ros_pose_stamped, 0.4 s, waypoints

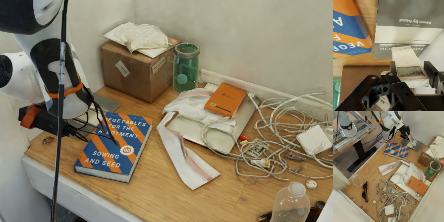R 521 393 90, 63 29 -72, -33 94 8, 45. Camera 116 -314 662, 59 51 -62, 66 -76 0
pose: {position: {x: 0.5206, y: 0.3934, z: 0.0897}, orientation: {x: -0.141, y: 0.916, z: 0.101, w: 0.362}}
gripper: {position: 0.0447}

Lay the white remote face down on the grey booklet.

pose: {position: {x: 0.4925, y: 0.3836, z: 0.0438}, orientation: {x: -0.155, y: 0.938, z: 0.073, w: 0.302}}
gripper: {position: 0.0041}
